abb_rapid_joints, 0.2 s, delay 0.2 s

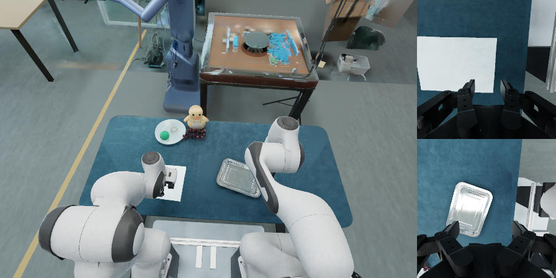R joints 0 -42 0 -153 0 113 44, 332 -251 324, 2 -1 -100, -100 -1 -2, 85. L joints -2 -20 -3 -174 -1 155 44, 299 229 108, 0 1 -100, -100 5 0, 43. Camera -128 0 1212, 56 0 -83, 3 -100 2
T_ROB_R: MoveAbsJ [-0.3,-41.5,0.4,-153.0,-0.1,112.5,44.4], vmax, fine, tool0;
T_ROB_R: g_MoveTo 84.9;
T_ROB_L: MoveAbsJ [-2.0,-19.7,-2.6,-174.1,-0.7,154.7,44.0], vmax, fine, tool0;
T_ROB_L: g_MoveTo 42.6;

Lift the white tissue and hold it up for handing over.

T_ROB_L: MoveAbsJ [-3.1,-4.5,-3.5,-174.6,-1.5,170.1,43.9], vmax, fine, tool0;
